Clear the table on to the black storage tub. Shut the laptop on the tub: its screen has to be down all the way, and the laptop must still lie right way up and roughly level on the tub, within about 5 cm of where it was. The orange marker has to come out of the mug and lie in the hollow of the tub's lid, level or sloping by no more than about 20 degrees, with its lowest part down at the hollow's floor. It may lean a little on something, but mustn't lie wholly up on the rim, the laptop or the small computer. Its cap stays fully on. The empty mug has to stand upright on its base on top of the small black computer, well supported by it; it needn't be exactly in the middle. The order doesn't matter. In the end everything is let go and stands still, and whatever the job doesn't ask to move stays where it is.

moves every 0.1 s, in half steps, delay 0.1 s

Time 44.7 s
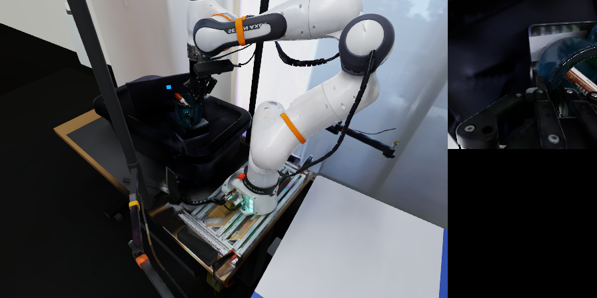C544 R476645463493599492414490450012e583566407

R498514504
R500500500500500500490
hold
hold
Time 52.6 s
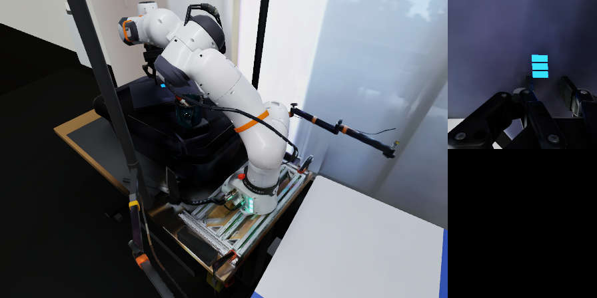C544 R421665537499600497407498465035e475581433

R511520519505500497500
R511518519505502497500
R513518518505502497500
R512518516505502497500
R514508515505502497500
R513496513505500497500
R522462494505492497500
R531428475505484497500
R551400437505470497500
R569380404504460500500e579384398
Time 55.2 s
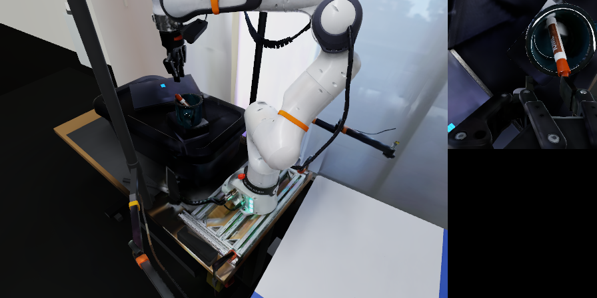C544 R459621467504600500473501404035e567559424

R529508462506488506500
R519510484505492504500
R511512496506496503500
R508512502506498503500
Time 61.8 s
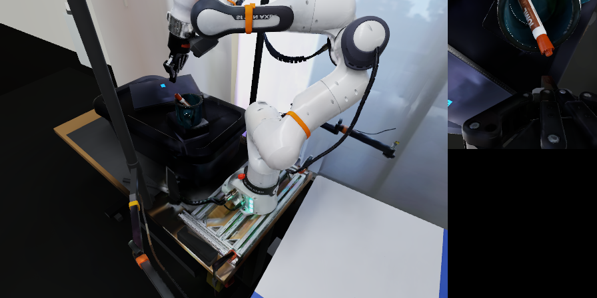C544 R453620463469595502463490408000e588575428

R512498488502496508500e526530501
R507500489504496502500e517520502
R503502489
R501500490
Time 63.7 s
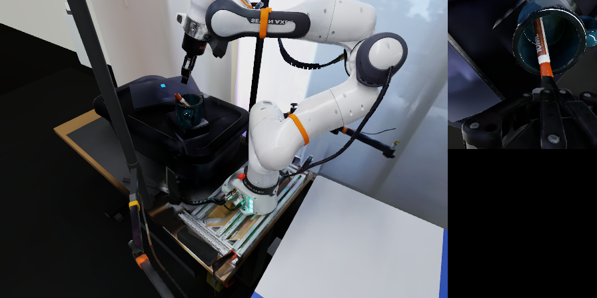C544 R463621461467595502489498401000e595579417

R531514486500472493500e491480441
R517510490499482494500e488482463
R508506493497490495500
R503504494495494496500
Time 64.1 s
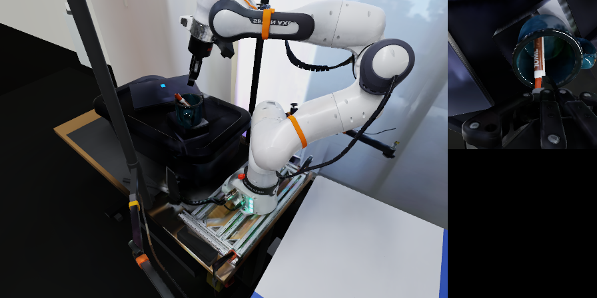C544 R469622460469595501505502400000e596578408

R503504494495496496500
R503502494494496497500
R503502498
hold
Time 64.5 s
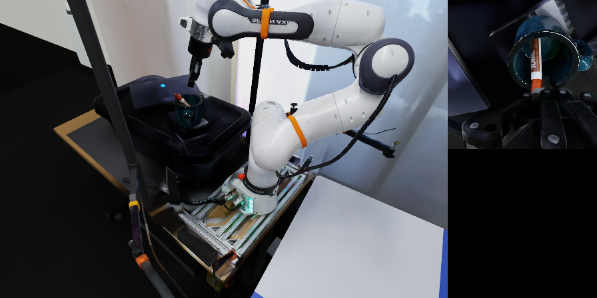C544 R469623459470595498507501400000e596578407

R502496503
R499494503
R498494501
hold
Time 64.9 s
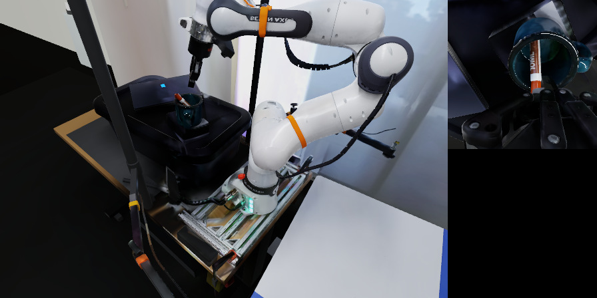C544 R469623459471596497507500400000e594576406

hold
hold
hold
R499500498500500500530
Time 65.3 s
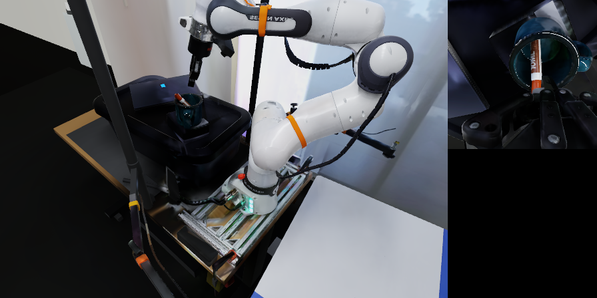C544 R469623459471596498507500400000e594576406

R499500498500500500530
R499500498500500500527
R499500498500500500519
R499500498500500500510
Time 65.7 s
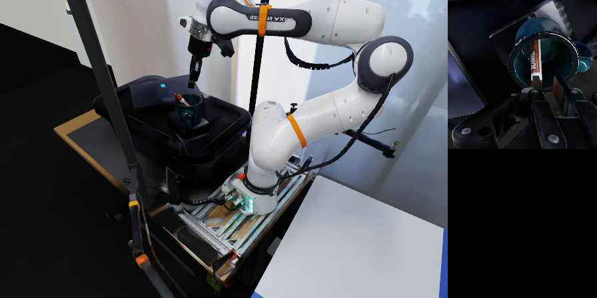C544 R469623459471596498507500400020e594576406

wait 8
R498508501
R496514500
R489538502
R482562501e501502518
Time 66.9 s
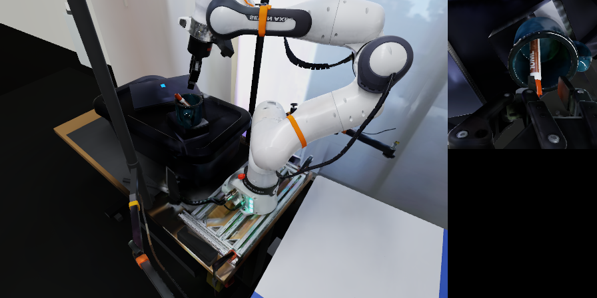C544 R469623459471596497508499400031e594576406

R474578504e498500524
R471586506
R471580506
R474574506
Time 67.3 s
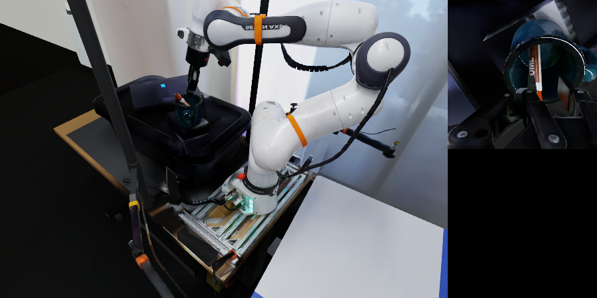C544 R467632458472596496509498400031e593575408

R476566507505504504500
R477560509505504504500
R482546508
R486534508
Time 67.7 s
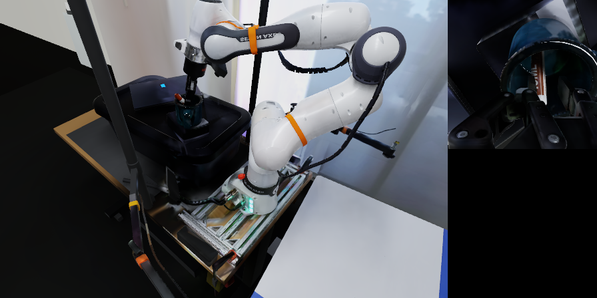C544 R464641458472596497508499400031e592574410

R491522508e500504516
R491516508e505506516
R492512507
R491510505
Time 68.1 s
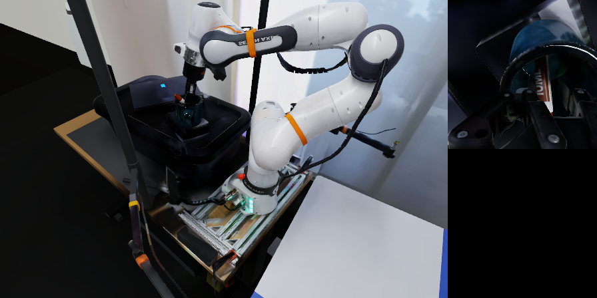C544 R463643458473596497508499400031e591573411

R491508505
R494508506
R495508503500502504470
R497504499499500503470
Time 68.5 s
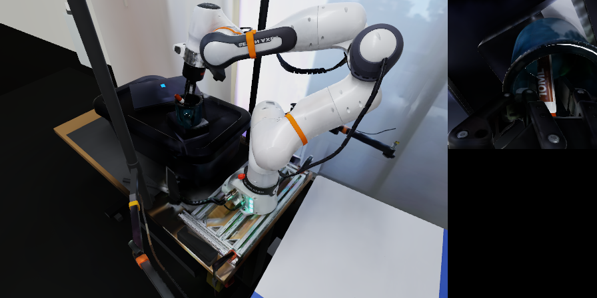C544 R463644459472596498507500400029e591573412

R499500498499500503473
R499498498501500502482
R499498498500500500483
R502500499500500500483
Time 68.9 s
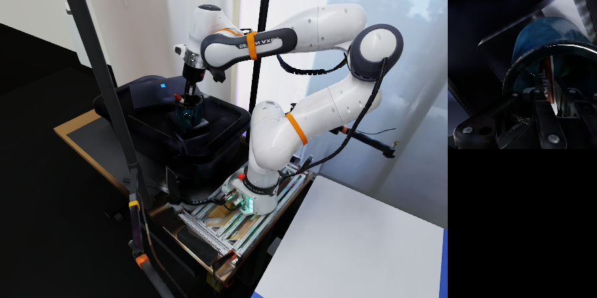C544 R462645459471596498507500400017e592574412

R500498500500500500483
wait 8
R500494500
R497486499
R493460500
R487434498
R486392496
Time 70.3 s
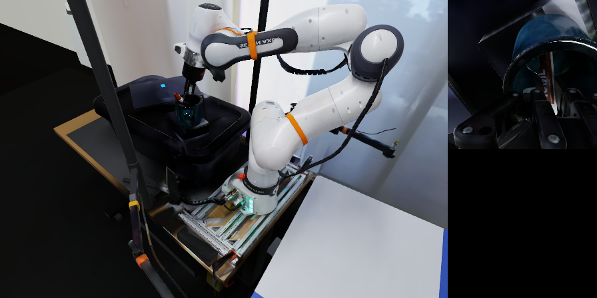C544 R462642459470595499507501400017e592574412

R487362494
R499352498492510491490
R508356502486520485490
R523404512476538475490
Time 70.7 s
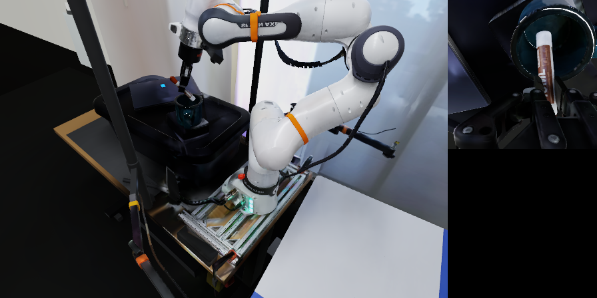C544 R461625460470595499504501400017e591573414

R531452521469552467490
R535490528465562460490
R538508533463568457490
R542512540462570455490
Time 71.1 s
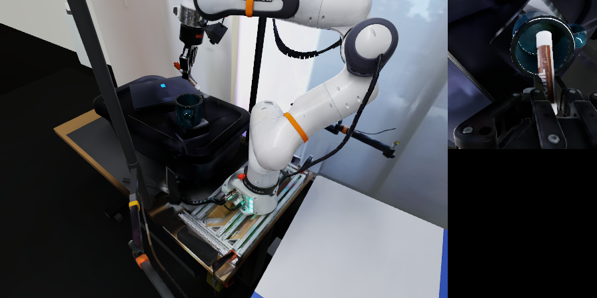C544 R466616462481598492478488403017e585568413

R543510542462572455490
R542508540460572456490
R541506538460572456490
R541504538460572456490
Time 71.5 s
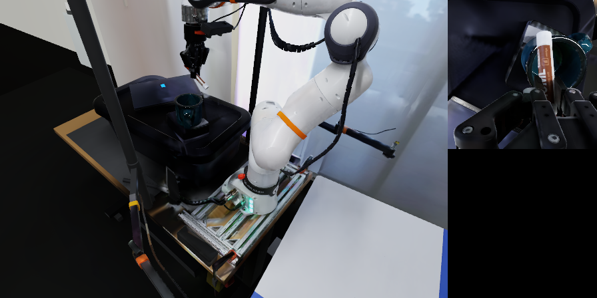C544 R474619468495598479442480421017e573560412

R541502538461572458490e388456519
R538502538461572458490e390462525
R537502536460572459490
R535508535460572459490
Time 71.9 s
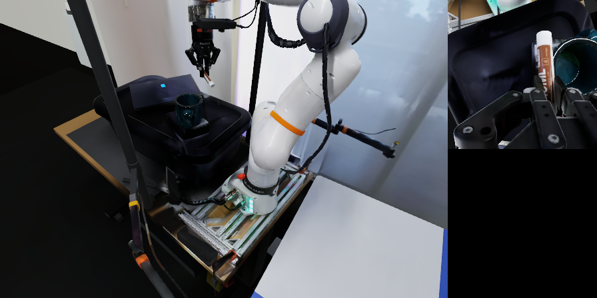C544 R481621472503593464417482447017e562555413

R533516536462570460490
R523558531473552470490e397482526
R514598524481532479490
R508628514488516488490
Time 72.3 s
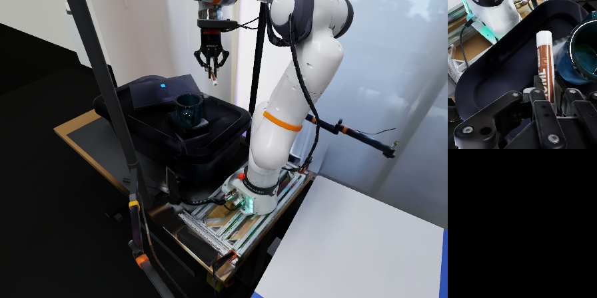C544 R488625478503585447402491481017e550552417

R501648509492508495490
R499656505
R500660504
R500644504
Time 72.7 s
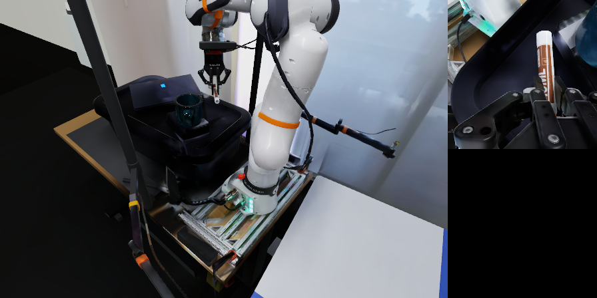C544 R490648480504582444401497489017e539550419

R501628506
R500602507
R498582508
R498560508
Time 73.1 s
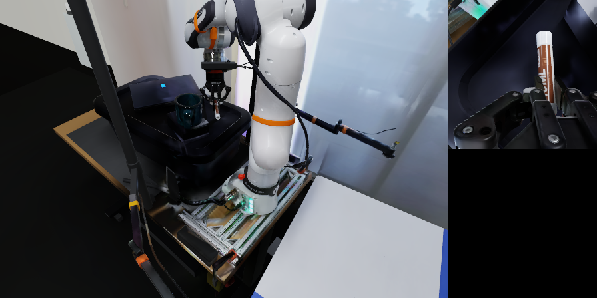C544 R490665480504582443401497489017e525551421

R500546507
R500530507
R499522505
R499514505499502505490
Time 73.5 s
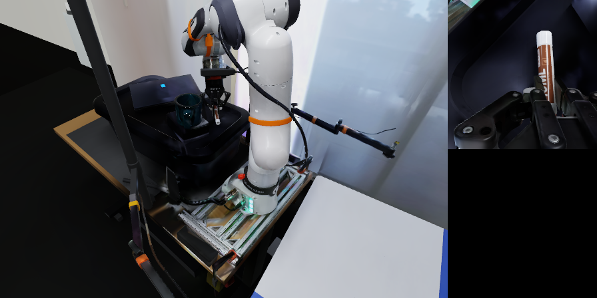C544 R490671480506582443401498488017e517552422

R498510504499502505490
R498508504499502505490
R498508504499502505490
R499508503
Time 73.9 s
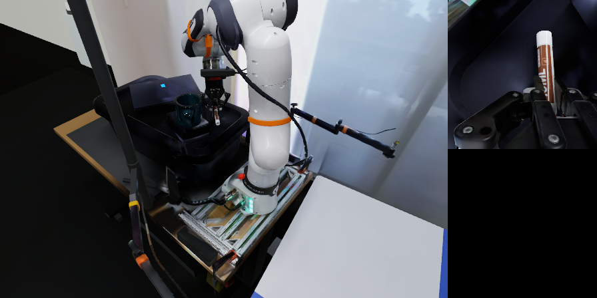C544 R490672480505582443401498488017e516553422

R501506502
R500504500
hold
hold
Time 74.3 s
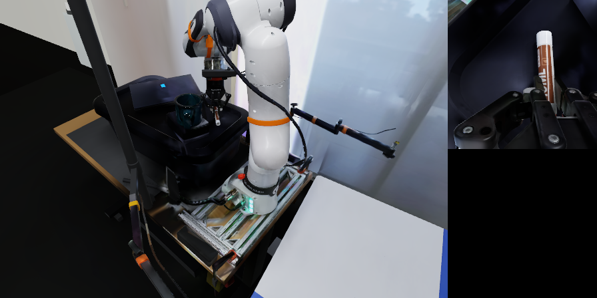C544 R490673481504582442401496489017e515553422

hold
hold
hold
hold
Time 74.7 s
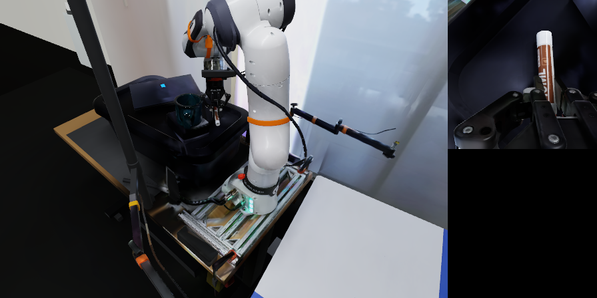C544 R490673480504582442401496488017e515553422

hold
R500498500500500500518
R500498500500500500518
R500498500500500500518
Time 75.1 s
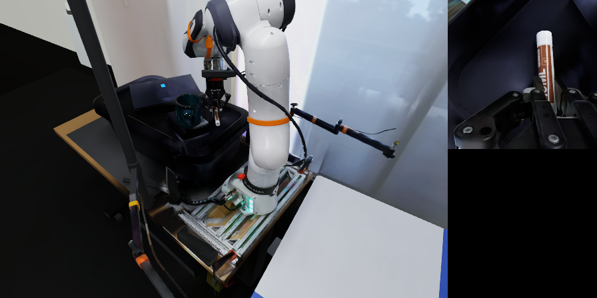C544 R490673480504582442401496488021e515553422

R500498500500500500510
hold
hold
hold
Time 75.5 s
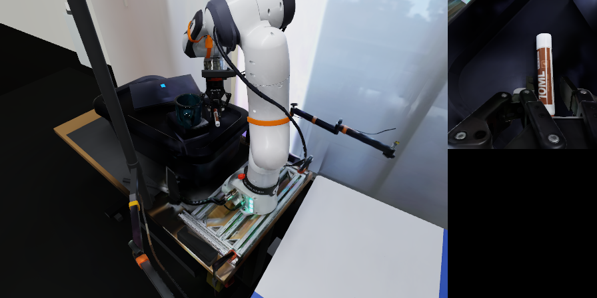C544 R490673480504582442401496488035e515553422

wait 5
R500488500
R500478500
R500444500
R502412499
R502370496
R500344493
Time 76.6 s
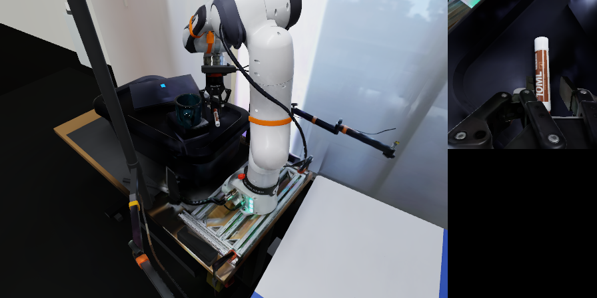C544 R490667482504582443401496488035e521552421

R495330491508502502507
R490328492517502502507
R479346492536502502522
R470366492552502502516
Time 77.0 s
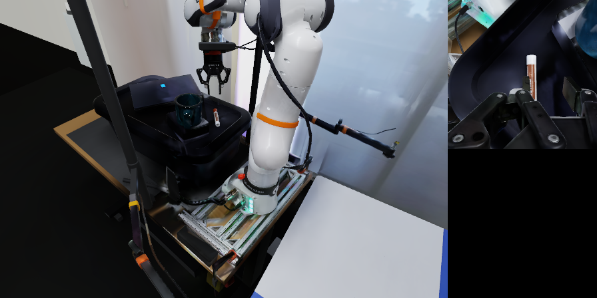C544 R489647483504584446401496488042e537550419

R465382492564502502531
R460396496570504505523e648542455
R463418496566504505526e622542467
R466438494557502506517
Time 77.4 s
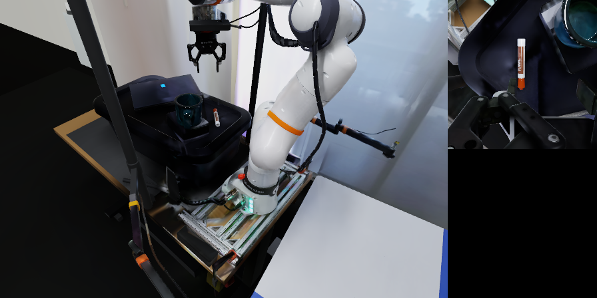C544 R483622484502597478401499488074e560554411

R475470494539502503511
R483494494523500500500
R489514497511500498500e524514516
R493522500e515510521
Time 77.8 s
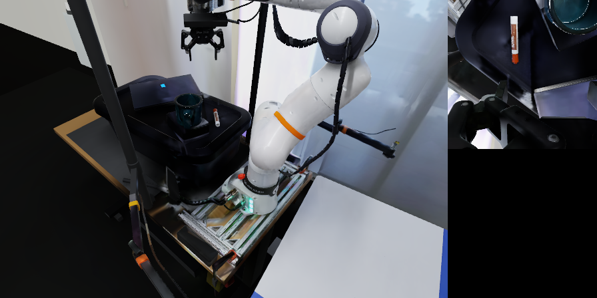C544 R479613484499600499401499489089e571558407

R493522500
R492522498
R492524498
R492524498
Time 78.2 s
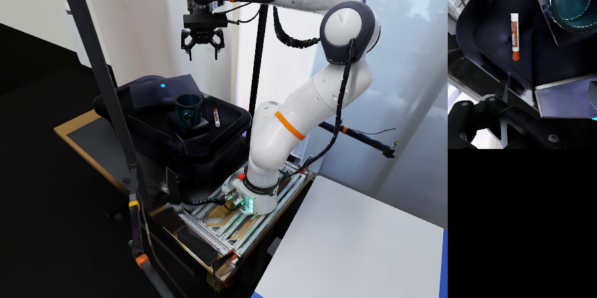C544 R480613484499600501401499489089e572558408

R492520498
R495512499
R498504501
hold
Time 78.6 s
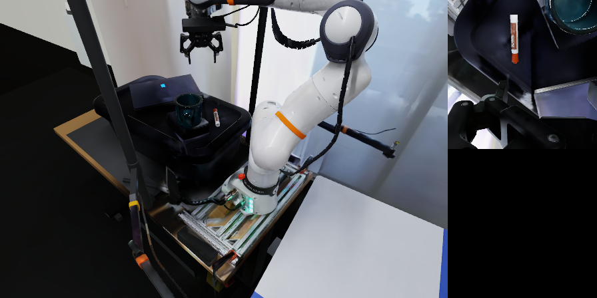C544 R479616484500600500401500489089e572559410

hold
hold
hold
hold
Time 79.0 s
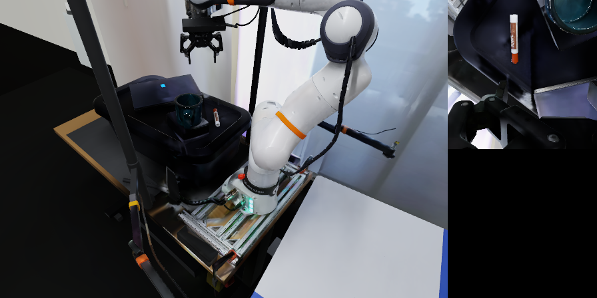C544 R479616484500600500401500488089e572559410

hold
hold
hold
hold
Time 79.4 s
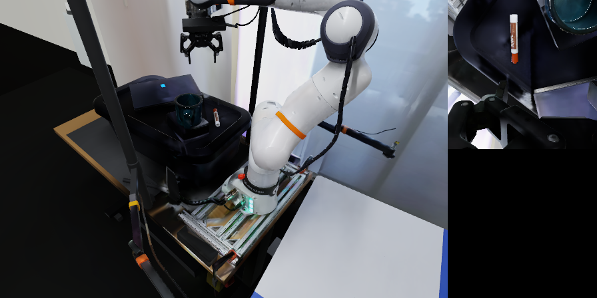C544 R479616484500600500401500488089e573559410

hold
hold
hold
hold
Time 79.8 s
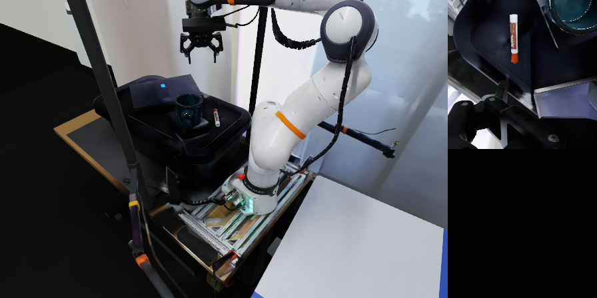C544 R479616484500600500401500488089e573559410

done
